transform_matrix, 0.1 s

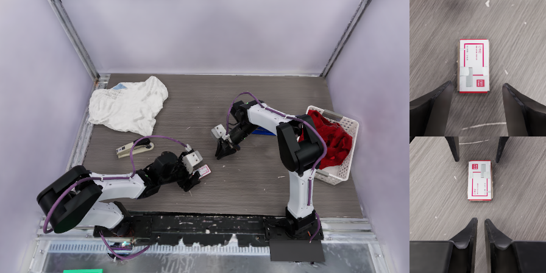R 257 -38 76, -46 73 -50, 85 52 -1, 11. L 195 52 39, 41 -73 -55, -86 -50 2, 59. Camera -166 -1 948, 50 2 -86, 1 -100 -1
right matrix: -0.256 0.852 -0.457 0.257 0.432 0.524 0.734 -0.038 0.865 -0.010 -0.502 0.076; gripper: 0.011
left matrix: 0.289 -0.865 0.411 0.195 -0.465 -0.502 -0.729 0.052 0.837 0.019 -0.547 0.039; gripper: 0.059

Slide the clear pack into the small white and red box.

right matrix: -0.253 0.855 -0.453 0.258 0.441 0.519 0.732 -0.038 0.861 -0.014 -0.508 0.073; gripper: 0.010
left matrix: 0.263 -0.860 0.436 0.202 -0.437 -0.509 -0.741 0.051 0.860 0.005 -0.510 0.064; gripper: 0.060
